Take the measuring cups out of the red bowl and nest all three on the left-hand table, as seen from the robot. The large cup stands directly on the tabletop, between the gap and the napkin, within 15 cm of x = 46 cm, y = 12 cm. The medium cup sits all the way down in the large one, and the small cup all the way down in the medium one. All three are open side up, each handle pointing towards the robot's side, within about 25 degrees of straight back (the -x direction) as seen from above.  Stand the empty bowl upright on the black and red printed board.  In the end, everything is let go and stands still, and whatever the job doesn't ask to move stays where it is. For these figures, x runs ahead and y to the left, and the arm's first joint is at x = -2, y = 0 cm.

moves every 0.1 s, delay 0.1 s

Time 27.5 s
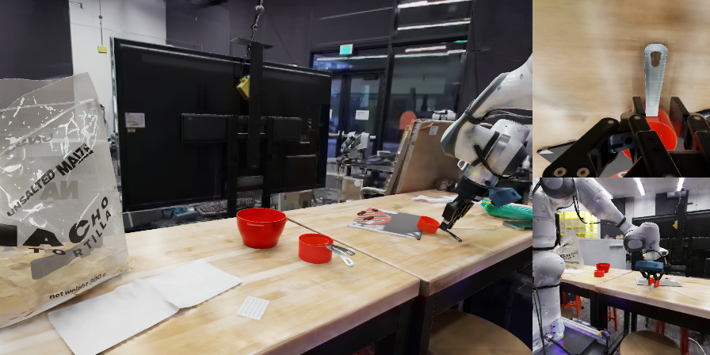C510 R644578484478593530420500441030e627464364

R502506501
R502505501
R502505501
R501504501
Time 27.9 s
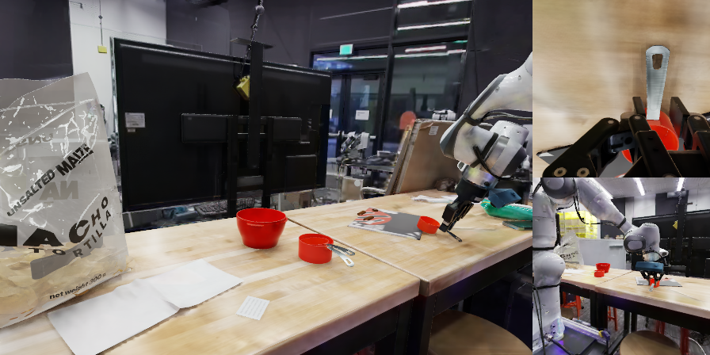C510 R644579484478593529420500441030e627464365

R500502501
hold
hold
hold
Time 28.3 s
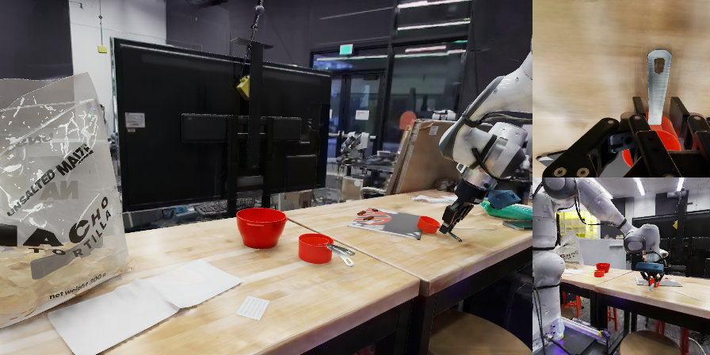C510 R644580484479593529420500441030e626465366

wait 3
R500499501500500500470
R500499500500500500470
R500500500499500500473
R500500500499500500484
